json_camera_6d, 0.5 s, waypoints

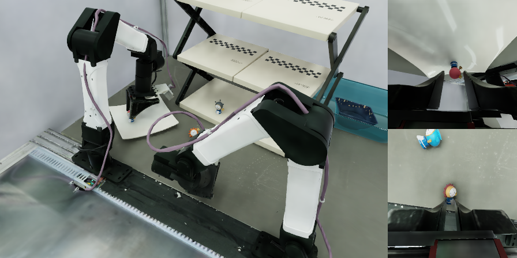R 31 170 843, 27 15 95, 93 22 -30, 22. L -224 -62 1075, -13 84 53, 37 54 -76, 51. Camera 700, 0 -76 -65
{"right": {"position": [0.031, 0.170, 0.843], "rotation": [0.252, -0.965, 0.077, 0.929, 0.220, -0.296], "gripper": 0.022}, "left": {"position": [-0.224, -0.062, 1.075], "rotation": [0.918, -0.096, 0.384, 0.372, 0.539, -0.755], "gripper": 0.051}}

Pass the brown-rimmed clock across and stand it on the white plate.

{"right": {"position": [0.024, 0.117, 0.821], "rotation": [0.065, -0.998, -0.001, 0.992, 0.065, -0.112], "gripper": 0.004}, "left": {"position": [-0.190, -0.076, 0.990], "rotation": [0.851, -0.292, 0.437, 0.526, 0.463, -0.714], "gripper": 0.052}}
